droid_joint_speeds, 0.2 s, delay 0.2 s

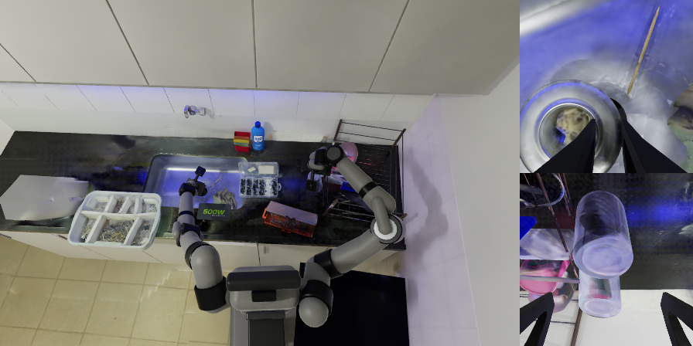R joints 38 138 72 -106 8 -43 -71, 481 -232 227, 25 -16 -95, 26 96 -10, 89. L joints -31 21 -12 -46 -3 30 -39, 577 322 -95, 41 -21 -89, -46 -89 0, 21. Camera -92 -3 1282, 47 0 -88, -4 -100 -2

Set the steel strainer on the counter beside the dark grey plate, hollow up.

[0.00, 0.00, 0.00, 0.00, 0.00, 0.00, 0.00, 0.01, -0.02, -0.04, 0.05, 0.05, -0.07, -0.01, -0.03, 0.89]
